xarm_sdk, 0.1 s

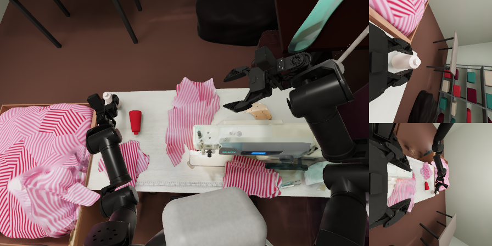R 499 -43 396, 4 82 -57, 100 -5 0, 92. L 648 536 103, 82 32 -48, 37 -93 1, 50. Camera 150 -9 1072, 34 13 -93, 3 -99 -13
right.set_servo_cartesian([498.5, -42.8, 395.9, -179.8, -55.0, 86.8])
right.set_gripper_position(845)
left.set_servo_cartesian([648.5, 536.5, 102.9, 178.6, -61.1, 22.8])
left.set_gripper_position(457)

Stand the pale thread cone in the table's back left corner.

right.set_servo_cartesian([498.6, -42.8, 395.8, -179.8, -55.0, 86.8])
left.set_servo_cartesian([648.2, 539.0, 90.6, 179.9, -61.1, 21.5])
left.set_gripper_position(61)
